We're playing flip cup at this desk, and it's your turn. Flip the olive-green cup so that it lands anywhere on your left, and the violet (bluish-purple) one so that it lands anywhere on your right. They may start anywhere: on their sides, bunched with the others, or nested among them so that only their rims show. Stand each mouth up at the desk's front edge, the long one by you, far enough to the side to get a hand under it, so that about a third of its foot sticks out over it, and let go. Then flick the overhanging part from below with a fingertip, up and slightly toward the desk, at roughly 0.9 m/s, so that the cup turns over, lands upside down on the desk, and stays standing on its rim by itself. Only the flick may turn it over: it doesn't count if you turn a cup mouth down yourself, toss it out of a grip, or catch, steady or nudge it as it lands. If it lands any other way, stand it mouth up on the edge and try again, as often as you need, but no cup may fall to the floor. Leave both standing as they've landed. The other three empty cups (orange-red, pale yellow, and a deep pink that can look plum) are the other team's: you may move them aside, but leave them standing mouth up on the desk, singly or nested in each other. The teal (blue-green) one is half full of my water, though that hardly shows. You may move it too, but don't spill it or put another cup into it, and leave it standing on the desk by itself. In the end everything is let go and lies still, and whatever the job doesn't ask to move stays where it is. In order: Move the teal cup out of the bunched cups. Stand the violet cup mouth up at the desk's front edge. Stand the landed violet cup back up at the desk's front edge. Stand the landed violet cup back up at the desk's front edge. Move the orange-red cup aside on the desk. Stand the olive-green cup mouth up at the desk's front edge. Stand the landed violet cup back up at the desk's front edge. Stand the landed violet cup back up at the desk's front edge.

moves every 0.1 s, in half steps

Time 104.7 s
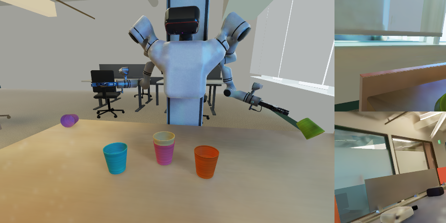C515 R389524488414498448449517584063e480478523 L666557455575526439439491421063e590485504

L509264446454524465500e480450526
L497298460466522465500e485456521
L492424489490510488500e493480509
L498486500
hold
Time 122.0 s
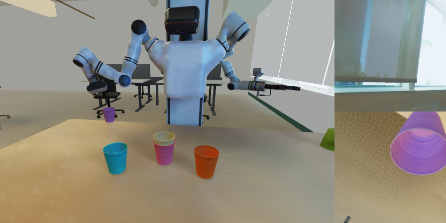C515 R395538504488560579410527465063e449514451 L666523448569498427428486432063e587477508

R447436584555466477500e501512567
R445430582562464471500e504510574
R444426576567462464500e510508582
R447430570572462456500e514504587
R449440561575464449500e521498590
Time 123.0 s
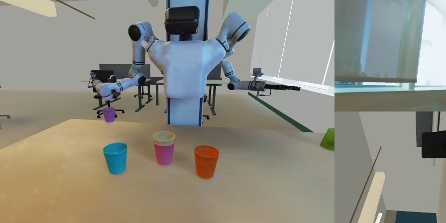C515 R371519530440481578500597523063e460512492 L666523448569498427428486432063e587477508

R511550541573484429500e546468567
R524560545567486430500e547466561
R539568550562488433500e548464555
R549570553554490436500e546464547
R555566552547492443500e543468537
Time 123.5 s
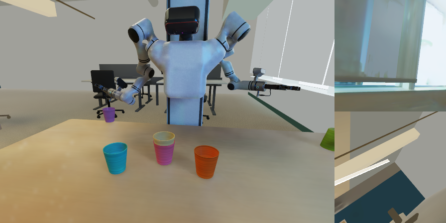C515 R378536540420487558543555572063e471504506 L666523448569498427428486432063e587477508

R555558548539494453500e537472528
R551548540532496460500e530476521
R541534530523496470500e523482516
R526518520513498484500e514488510
R510506511505500493500e505496503
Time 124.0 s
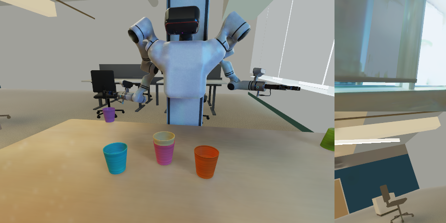C515 R388545548416497554551526582063e477499510 L666523448569498427428486432063e587477508

hold
hold
hold
hold
R495514485501492496500e498500500
R488554441509472478500e496500501
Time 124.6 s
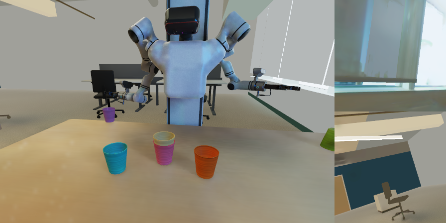C515 R388548545413500549548522585063e477498510 L666523448569498427428486432063e587477508

R489606388515448459500e494498503
R514650354521430442500e494496503
R559678344527422433500e493496505
R610686360531420430500e493496505
R639666396528426435500e493496505
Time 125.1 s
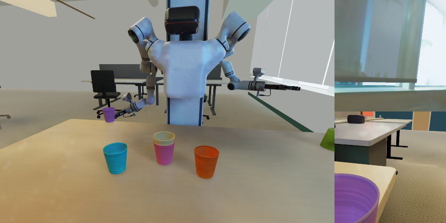C515 R403589510412547494489490599063e475498511 L666523448569498427428486432063e587477508

R635626435524440447500e493494505
R591572473517462467500e495496505
R536526494506484487500e498498502
R504504501
hold
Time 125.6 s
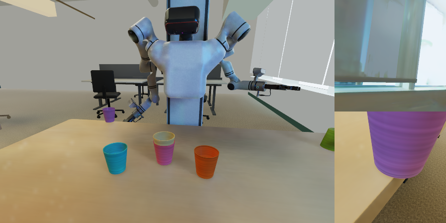C515 R419603504427565481464486592063e475497512 L666523448569498427428486432063e587477508

hold
hold
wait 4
R479472495493502509500e503494506
R430396481474506529500e508474521
R383298467452506551500e512450536
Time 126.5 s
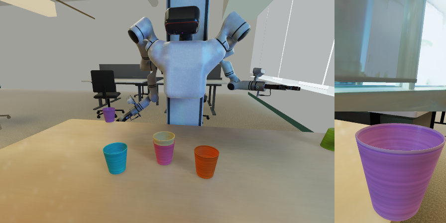C515 R409588500418551475468496595063e476494514 L666523448569498427428486432063e587477508

R371214459438496565500e513432544
R428310469464492542500e509456527
R459310470470486539500e510454525
R475274449459476543500e514448524
R486302464470476539500e510454521
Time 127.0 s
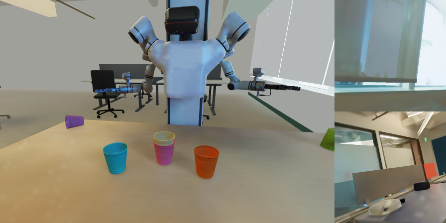C515 R392530489411498454454518587063e478481522 L666523448569498427428486432063e587477508

R503426483492488515500e505480507
R503486495
hold
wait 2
R492522491503498493500e485498505
R474580466516488477500e445494509
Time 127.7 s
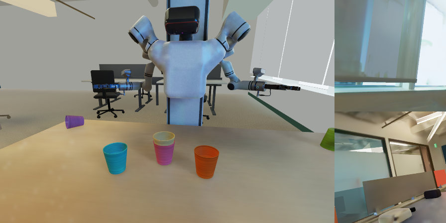C515 R392529486414499450450517585063e475479523 L666523448569498427428486432063e587477508

R456640442534476460500e394486512
R457670436549468455500e363480503
R465666449556464460500e354476488
R473630472554468469500e374474476
R477574494538478484500e417478479
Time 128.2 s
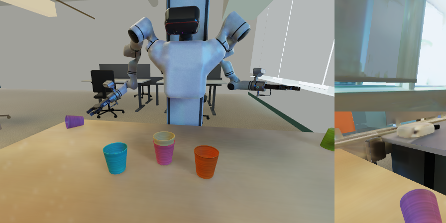C515 R385565476434547441435503576063e448475522 L666523448569498427428486432063e587477508

R488526498515490493500e464488490
R494506501
hold
hold
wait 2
R486512488
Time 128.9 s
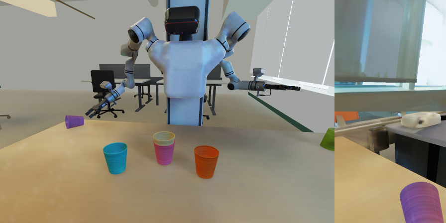C515 R383569476438553442431500573063e443474520 L666523448569498427428486432063e587477508

R476520478
R475520472
R478518479
R488510490
R490508491
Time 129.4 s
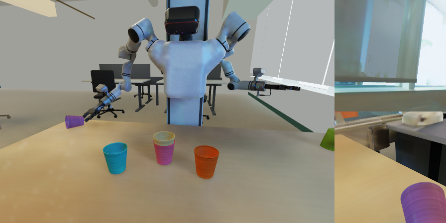C515 R378573471439553441431500572063e441478517 L666523448569498427428486432063e587477508

R488508490
R488508488
R488508492
R490508491
R490508489
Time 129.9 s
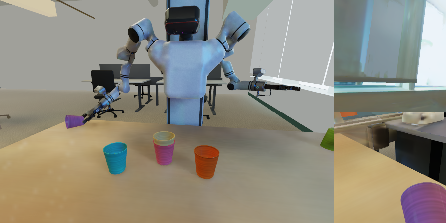C515 R376575469439553441431500572063e439480515 L666523448569498427428486432063e587477508

R490506491
R495504497
hold
hold
hold
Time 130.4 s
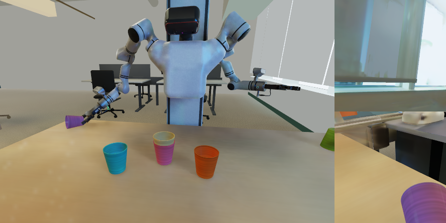C515 R375576468439553441431500572063e439481515 L666523448569498427428486432063e587477508

R498500500500502502481
R498500500500502502481
R502500500500500500487
R500500502500500500487
R500500502502500500487
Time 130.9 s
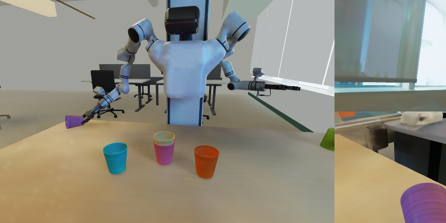C515 R375576468438552442432500573058e439482515 L666523448569498427428486432063e587477508

hold
hold
hold
hold
R500470500
R500440500
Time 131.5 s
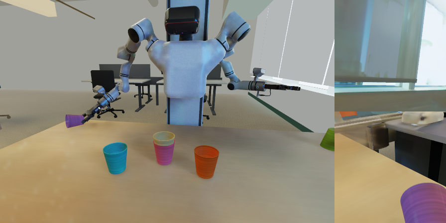C515 R376574467438553442431500573058e439479516 L666523448569498427428486432063e587477508

R494452503
R497484505
R500500500
hold
hold
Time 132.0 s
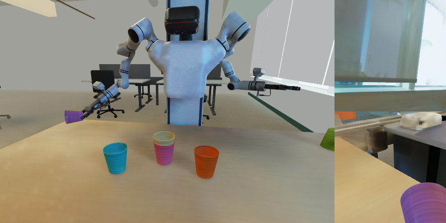C515 R375569468438553443432499573058e439474518 L666523448569498427428486432063e587477508

R501498496
R501498496
hold
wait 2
R529498489498496500490
R555498479498492500490
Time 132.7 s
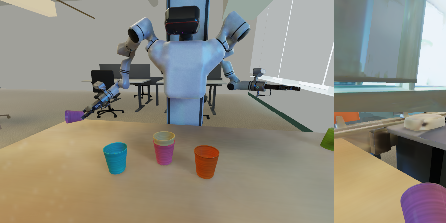C515 R378568466439552441430499571058e440473519 L666523448569498427428486432063e587477508

R554502483500494498490
R552500483500494498490
R561498480500492500490
R554500483
R552498483498496498490
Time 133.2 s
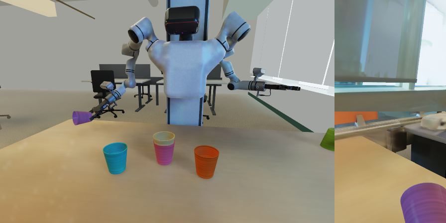C515 R392568461443552437426500567058e446473521 L666523448569498427428486432063e587477508

R561498480500494498490
R554500483500494498490
R550500484500494498490
R552500483500494500490
R552500481498494498490
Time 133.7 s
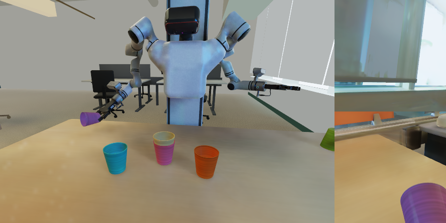C515 R405567456447552433422500562058e451473523 L666523448569498427428486432063e587477508

R529500491
R510512496
R502524500
R504526499
R502520498
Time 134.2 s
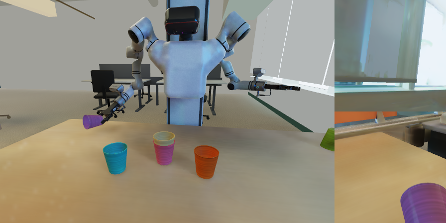C515 R408571455448552433421501562058e452476522 L666523448569498427428486432063e587477508

R502516498
R502514498
R502514498
R502516498
R502516498
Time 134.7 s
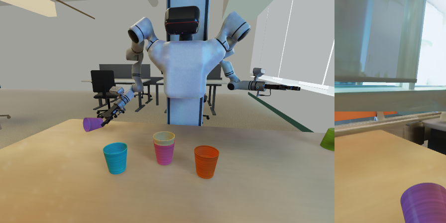C515 R408575455448552433421501562058e452480521 L666523448569498427428486432063e587477508

R504510497
R502502498
hold
hold
R502500500500500500514
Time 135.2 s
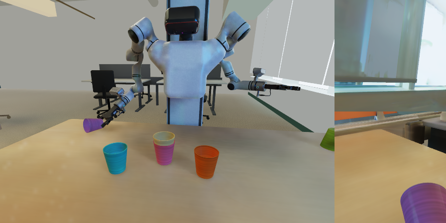C515 R408576455448552432421501562059e452481521 L666523448569498427428486432063e587477508

R502500500500500500506
R502500500500500500505
hold
hold
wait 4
R515486520
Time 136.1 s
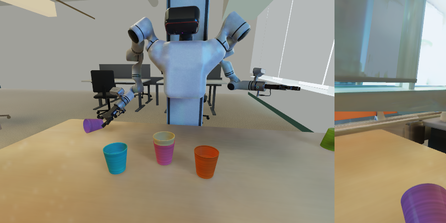C515 R409575455448552432421501562063e453480521 L666523448569498427428486432063e587477508

R531470539
R537464555
R535460553
R520478533
R506494511
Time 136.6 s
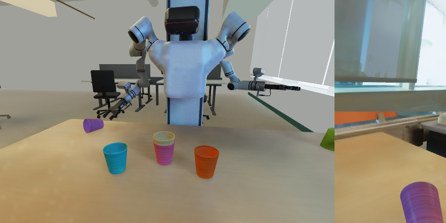C515 R416568465448552432421501562063e456472525 L666523448569498427428486432063e587477508

hold
hold
R489494494498502502500e500504498
R457480473489508508500e495516495
R412458444476516516500e488534486
R375432417463522522500e480552475
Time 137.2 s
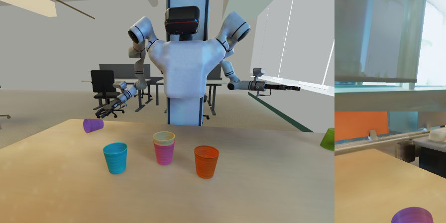C515 R404561457439540432426502567063e455477522 L666523448569498427428486432063e587477508

R352406405451528524500e474564466
R342382405441536522500e472572456
R342362415430542520500e470578442
R351354436424546517500e472582430
R366364464416548510500e476582417
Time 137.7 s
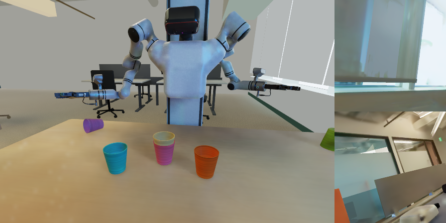C515 R363528439413489452451534580063e448495509 L666523448569498427428486432063e587477508

R387388489411550499500e480578406
R411426511411550489500e487570399
R435470521411548478500e494562391
R459520521412546470500e502554388
R485562507417542463500e508544387
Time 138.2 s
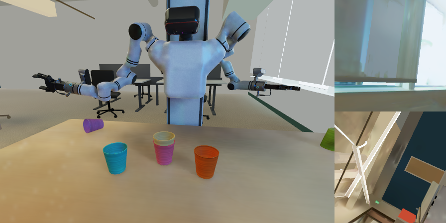C515 R344517444401488509493590543063e446511484 L666523448569498427428486432063e587477508

R510592486424534458500e515532394
R531610468432528455500e521522405
R547612454440524455500e524516415
R556604444448518458500e524510427
R555588442460512466500e523504443
